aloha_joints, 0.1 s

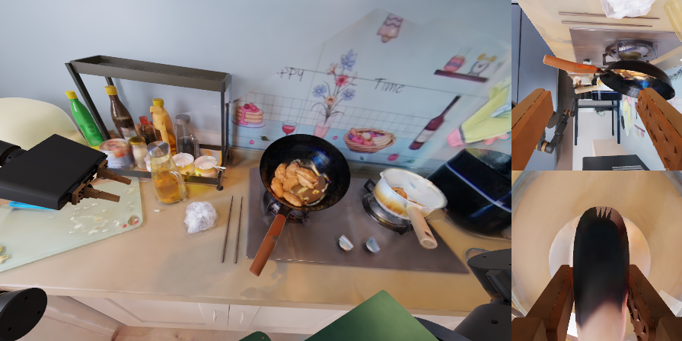R joints 130 55 -14 96 -11 39 -17, 32 -872 68, 11 -13 -99, -97 -23 -7, 23. L joints -158 -106 92 -90 -70 121 -136, 531 122 198, -28 -84 -47, 95 -32 0, 42. Base. Head -24 42. Camera 183 -20 513, 67 -37 -65, -39 -91 12
[-2.754, -1.843, 1.612, -1.575, -1.216, 2.108, -2.370, 0.59, 2.262, 0.962, -0.237, 1.682, -0.185, 0.685, -0.298, 0.32, 0.000, 0.000, 0.000, -0.419, 0.735]

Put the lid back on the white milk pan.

[-2.754, -1.843, 1.612, -1.575, -1.216, 2.108, -2.370, 0.59, 2.262, 0.962, -0.237, 1.682, -0.185, 0.685, -0.298, 0.11, 0.000, 0.000, 0.000, -0.419, 0.734]
